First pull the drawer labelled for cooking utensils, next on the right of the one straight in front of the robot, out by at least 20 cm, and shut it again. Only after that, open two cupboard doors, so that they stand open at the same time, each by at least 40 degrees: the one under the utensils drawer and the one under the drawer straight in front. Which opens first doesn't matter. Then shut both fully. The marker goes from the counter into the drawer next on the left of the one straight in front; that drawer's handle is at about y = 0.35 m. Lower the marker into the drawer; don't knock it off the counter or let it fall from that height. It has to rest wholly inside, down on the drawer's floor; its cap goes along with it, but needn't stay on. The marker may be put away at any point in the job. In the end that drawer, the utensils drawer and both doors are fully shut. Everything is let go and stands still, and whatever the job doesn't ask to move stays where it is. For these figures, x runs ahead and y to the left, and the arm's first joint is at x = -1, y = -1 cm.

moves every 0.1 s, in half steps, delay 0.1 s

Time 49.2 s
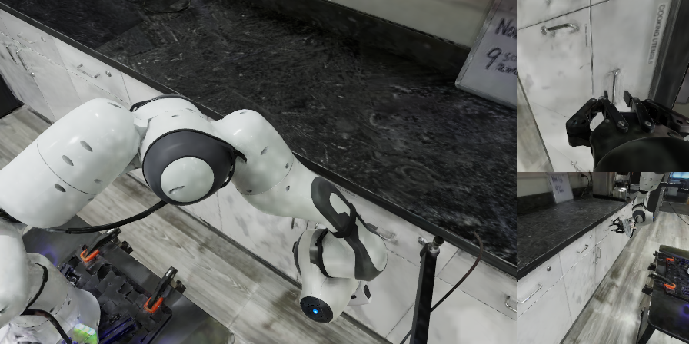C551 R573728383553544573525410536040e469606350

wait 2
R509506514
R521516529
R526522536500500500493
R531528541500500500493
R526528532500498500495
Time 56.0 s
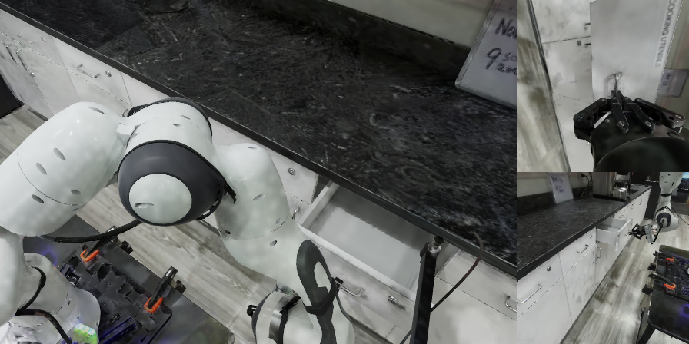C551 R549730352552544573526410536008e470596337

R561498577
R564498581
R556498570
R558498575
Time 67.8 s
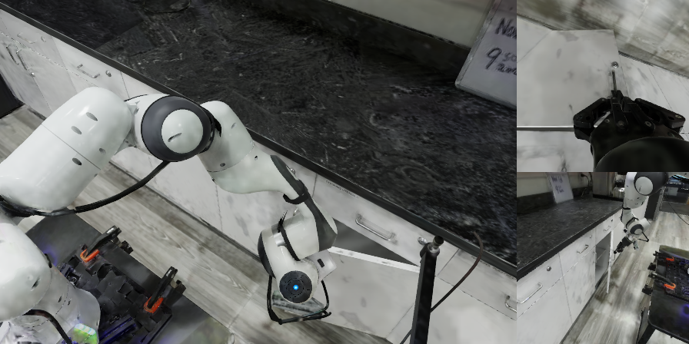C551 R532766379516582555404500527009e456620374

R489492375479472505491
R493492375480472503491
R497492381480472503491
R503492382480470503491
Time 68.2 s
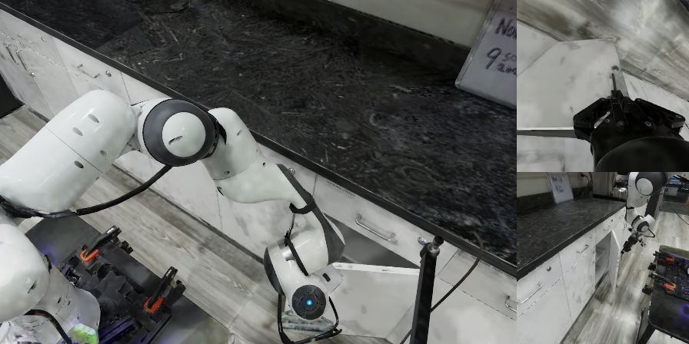C551 R531766363508587548401501515009e459620371

R507490382480470503491
R511490388482470504491
R513490398485472503491
R512490407487472504491
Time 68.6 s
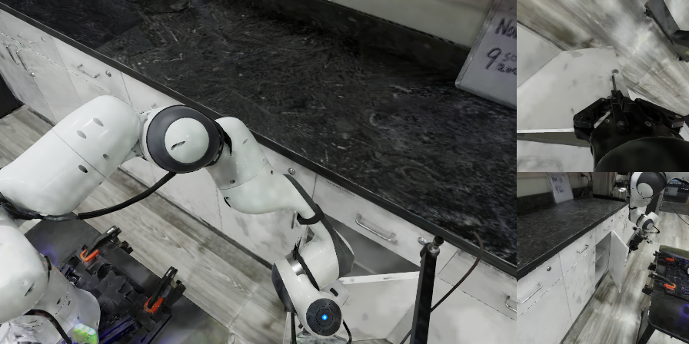C551 R532766348502592540400501502009e461622368

R509490435491480504491
R503490459495486504491
R498490478498490504523
R495490488498494504523e497506505
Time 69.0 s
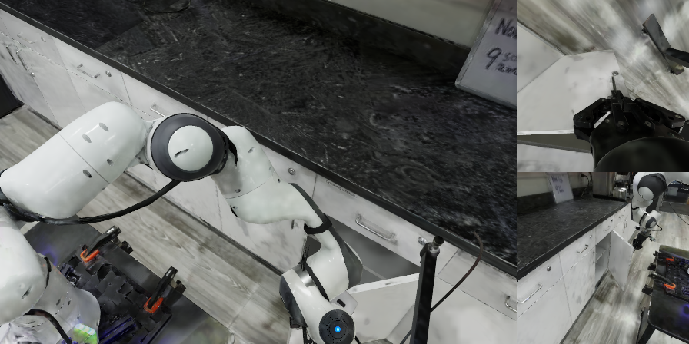C551 R534766340500593536400502495009e463624366

R496490491498494504522
R490492493499494506514
R487496495499494506505
R487498500500496504500
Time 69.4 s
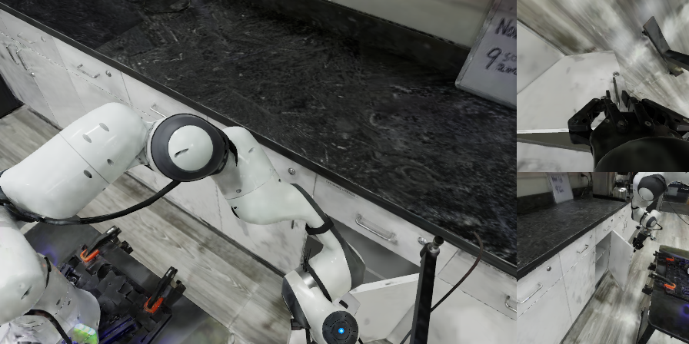C551 R535765338499593536400502493032e463624366

R490500502
R493500501
R496498500
R496498498
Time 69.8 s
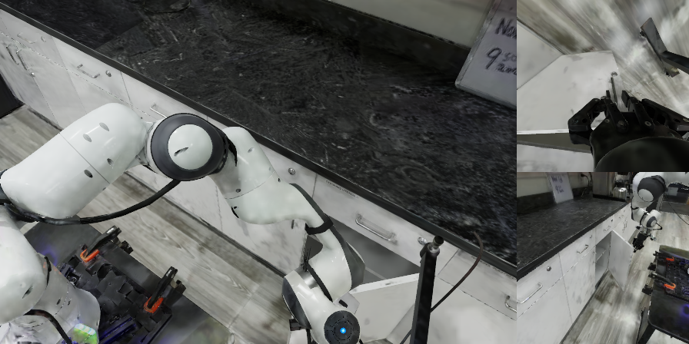C551 R534766338497593536400500491032e463625366

R498496499
hold
R498474490
R499452484
R499410472
R499376468502506501500
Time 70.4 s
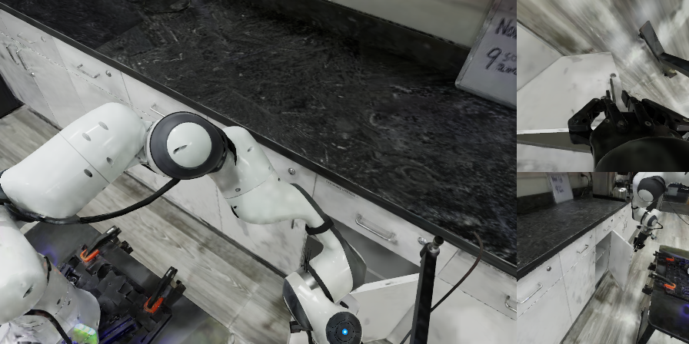C551 R534763336496594535400499491032e463623367

R483372502504520500500
R464380540505534498500
R445408575507542499500
R432430591505544498500e425382540
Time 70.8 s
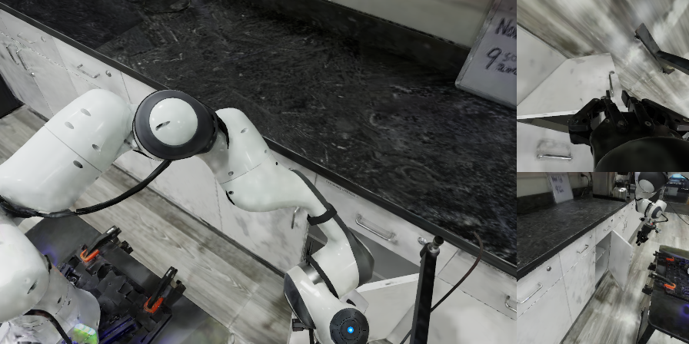C551 R533748333498594534400499498032e459614369

R440448584502542496500e431398534
R444454581503546495504
R448454581504548493505
R455456573505546494500
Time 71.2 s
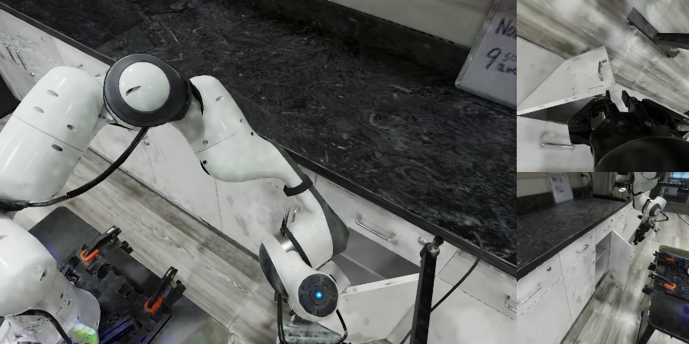C551 R524741345503594534401498516034e449602376

R454452575505548494500
R453450577505548494500
R456452572505546494500
R452450574505546496500
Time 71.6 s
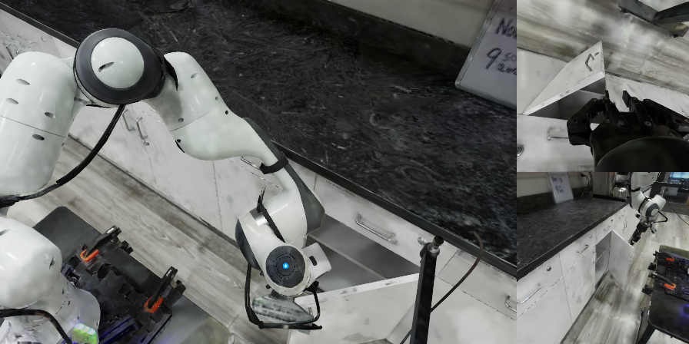C551 R518737355511594532406499535036e439594380

R451450576505548496500
R454452571503546495500
R453450573503546495500
R449450575505548496500e437424474
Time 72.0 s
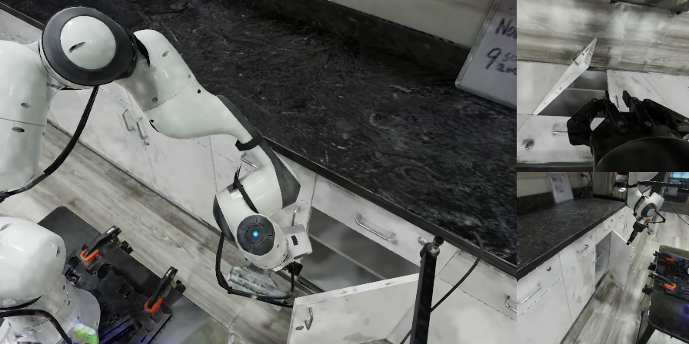C551 R512733364517594530414500551036e430587382

R453452568505544496500e447430472
R450450569505546496506
R450448571504548497506
R452450565505544498500
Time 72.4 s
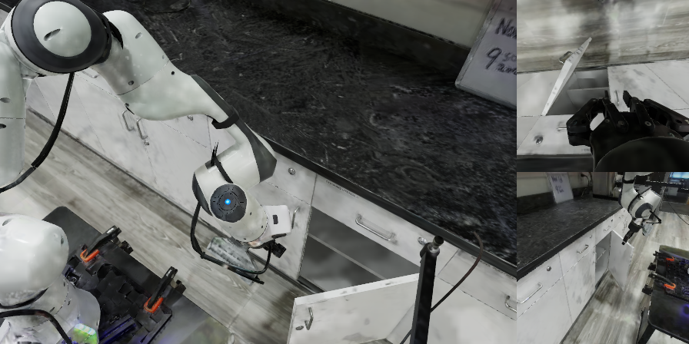C551 R505727375525594525427501568040e420580381

R450452571505544498500
R450452573506546497500
R457458561505540496500
R486484561508524493500
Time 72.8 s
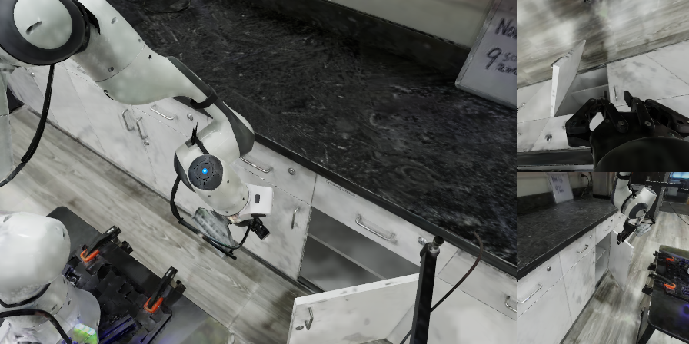C551 R498723386529593521441501581043e413576380

R516512560510508489500
R535524550511502488500
R553546546510492485500
R564560542508484484500
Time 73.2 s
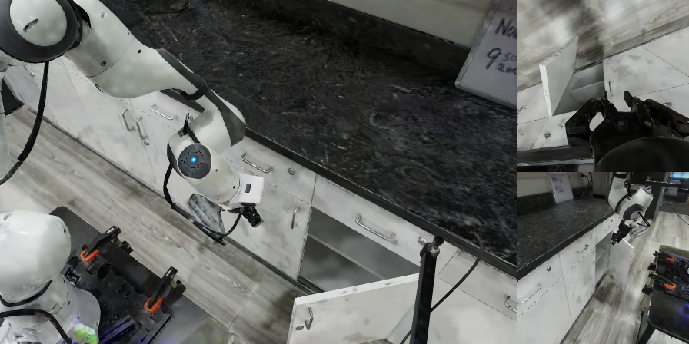C551 R497723395533591525445497584043e410577382

R575570542507478481500
R567560532504482484500
R571564533505482482500
R573566538507480481500
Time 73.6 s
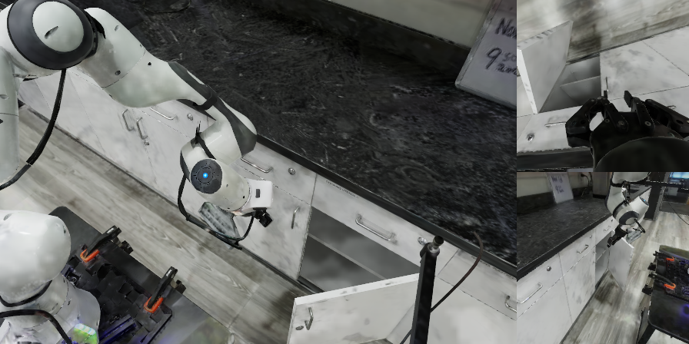C551 R503731401534588532437496577043e411588389

R576570544510478480500
R568560533507484483500
R567564532506484485500
R566568539506486485500
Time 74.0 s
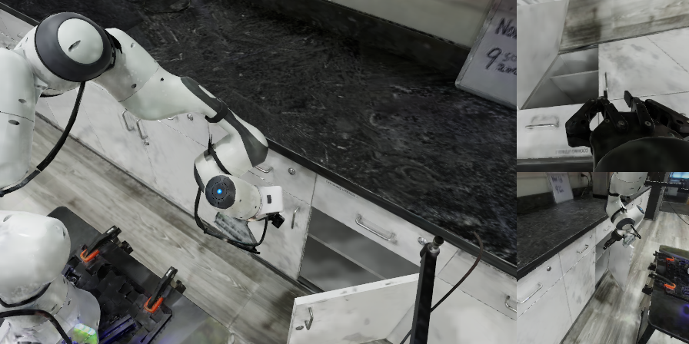C551 R511739406536584540429497570043e414599394

R568574547508484484500
R557564537505488487500
R553574537503492490500
R549574537501498494500
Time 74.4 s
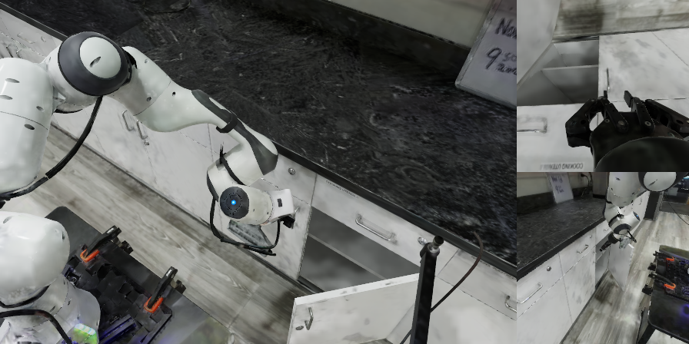C551 R518747412536581545423499564043e417610396

R545572539503500495500
R541568535
R536560526502504496500
R532550521502506496500
